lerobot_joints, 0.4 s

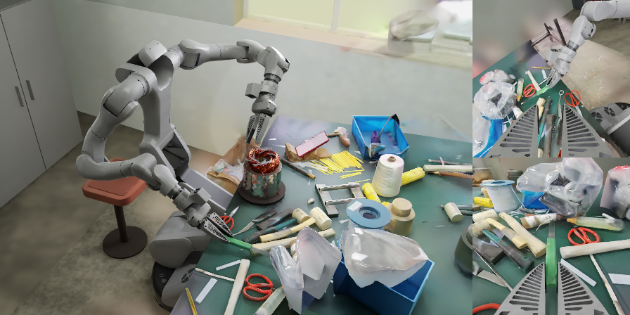R joints -120 -13 26 -146 30 -59 -3, 456 -366 67, 82 -5 -57, -7 -100 0, 21. L joints 10 55 64 -116 -35 18 -62, 450 -74 316, -2 -76 -65, -83 38 -42, 43. Camera 899 -1457 1226, -29 77 -56, 94 35 0
{"right_j1.pos": -120.1, "right_j2.pos": -13.0, "right_j3.pos": 25.9, "right_j4.pos": -146.5, "right_j5.pos": 29.6, "right_j6.pos": -59.4, "right_j7.pos": -2.7, "right_grip.pos": 17, "left_j1.pos": 9.8, "left_j2.pos": 55.4, "left_j3.pos": 64.5, "left_j4.pos": -116.1, "left_j5.pos": -35.1, "left_j6.pos": 17.9, "left_j7.pos": -61.9, "left_grip.pos": 36}

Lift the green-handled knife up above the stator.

{"right_j1.pos": -124.9, "right_j2.pos": -17.6, "right_j3.pos": 31.6, "right_j4.pos": -147.2, "right_j5.pos": 31.5, "right_j6.pos": -56.6, "right_j7.pos": 6.0, "right_grip.pos": 0, "left_j1.pos": 9.8, "left_j2.pos": 55.4, "left_j3.pos": 64.5, "left_j4.pos": -116.1, "left_j5.pos": -35.1, "left_j6.pos": 17.9, "left_j7.pos": -61.9, "left_grip.pos": 37}
